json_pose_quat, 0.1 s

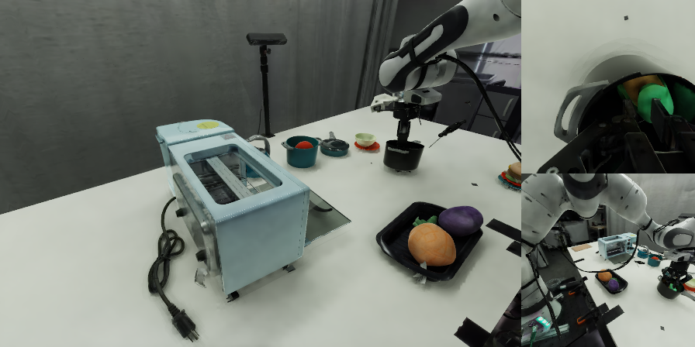R 637 -276 67, -9 -5 -99, 46 -89 0, 19. Camera 272 563 457, 70 -49 -52, -59 -81 -3
{"arm": {"position": [0.637, -0.276, 0.067], "rotation": [0.014, 0.970, 0.238, -0.050], "gripper": 0.019}}

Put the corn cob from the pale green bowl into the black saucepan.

{"arm": {"position": [0.634, -0.271, 0.064], "rotation": [0.009, 0.971, 0.234, -0.044], "gripper": 0.059}}
